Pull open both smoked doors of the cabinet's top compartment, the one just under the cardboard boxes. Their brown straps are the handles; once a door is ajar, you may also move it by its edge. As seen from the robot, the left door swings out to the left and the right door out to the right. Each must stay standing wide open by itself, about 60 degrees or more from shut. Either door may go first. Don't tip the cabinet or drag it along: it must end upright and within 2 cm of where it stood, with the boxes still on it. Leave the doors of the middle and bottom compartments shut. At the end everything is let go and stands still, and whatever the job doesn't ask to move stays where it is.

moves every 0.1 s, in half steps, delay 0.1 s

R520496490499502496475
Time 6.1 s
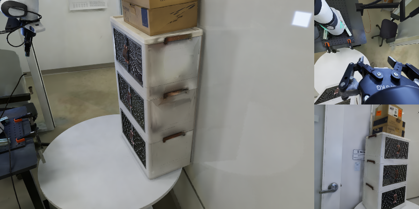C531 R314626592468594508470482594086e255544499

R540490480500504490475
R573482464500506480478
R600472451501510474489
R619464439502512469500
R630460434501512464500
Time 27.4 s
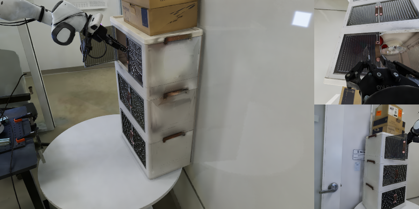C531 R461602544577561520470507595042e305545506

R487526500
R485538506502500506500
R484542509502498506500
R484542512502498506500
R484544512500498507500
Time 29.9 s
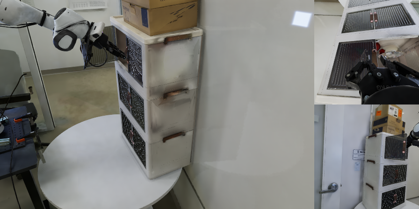C531 R459614547572565524468500595042e309547503

R516494501
R513492498
R510492497
R510492497
R510492497
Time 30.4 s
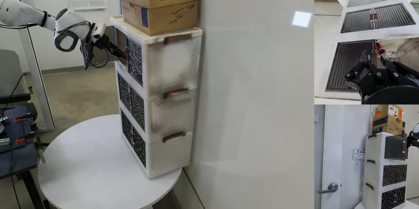C531 R460614547572565524468500595042e310547502

R509492498
R504496499
hold
hold
hold
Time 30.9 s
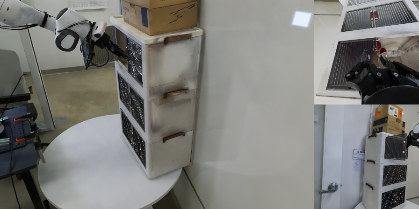C531 R461613547573565523469500595042e311547502

hold
R499502498500500503460
R499502498500500503460
R499500498500500503462
R500500500500500500472
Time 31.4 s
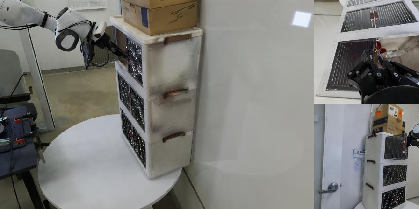C531 R461613547572565523469500595024e310547502

R498498497500500500476
R498498497500500500476
R498498497500500500476
R498498497
R498498497
R498498497
R498498497
R483498490
R469498481497500500490
R461498474
R455498469
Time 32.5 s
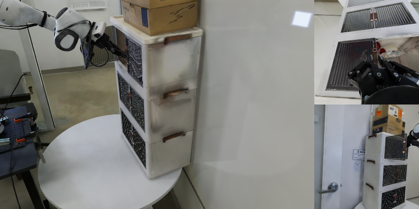C531 R459613546571565525467500595024e309547501

R454496465
R456496461497506500490
R457496459497506500490
R462496459496508498490
R463496457496508498490
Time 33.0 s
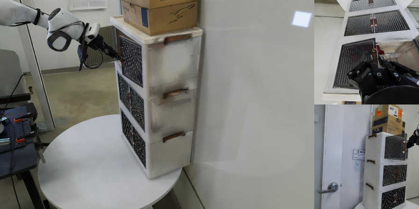C531 R452613541570566526466499594026e303545497

R465496456496508498490
R465496449498506497514
R464496442498506497500
R461496427499504496500
R453502413500502497494
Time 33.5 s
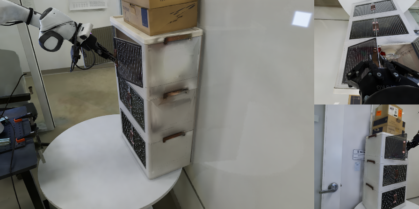C531 R447612533571567523468501595040e295544494

R458508429500502497487
R457508415502502499488
R459510394
R467510402
R472510391496506498500
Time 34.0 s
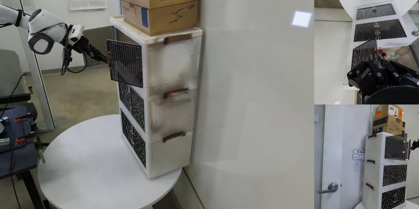C531 R439611523571566525467499595027e287545485

R479510384496506498500
R486510404496506498500
R491510400494510499500
R497510402493514498500
R502510409493516498500
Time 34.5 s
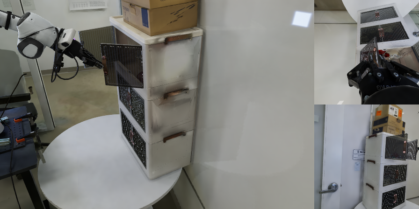C531 R436611510571566524470497595027e282547479

R507510415493520498500
R510510430492522499500
R513510443492522499500
R500500500500500500500
hold
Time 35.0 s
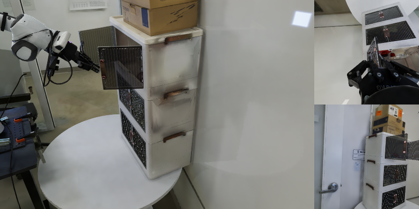C531 R436611501572566521475497597027e279547478

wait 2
R488502497
R477504492500504500500
R466506491500512500500
R455514493500518500500
R453526507498522501500
R455538521498526504500
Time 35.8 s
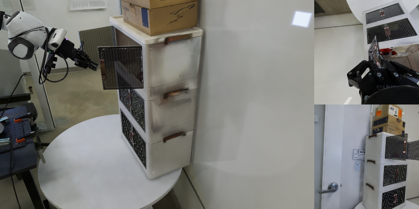C531 R433607499575564517481496598027e276546481

R464544529496526505500
R471548531496526505500
R474550532496524505500
R475548531496522505500
R472546533496520505540
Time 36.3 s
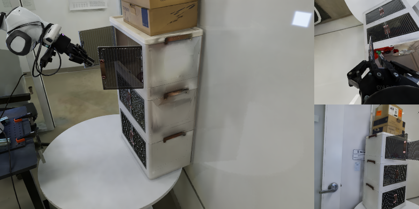C531 R429606507577564506495497600027e271542493

R471542534499518506540
R466536538499516506540
R463534537499516506540
R465536526500512507538
R461538519500510507529
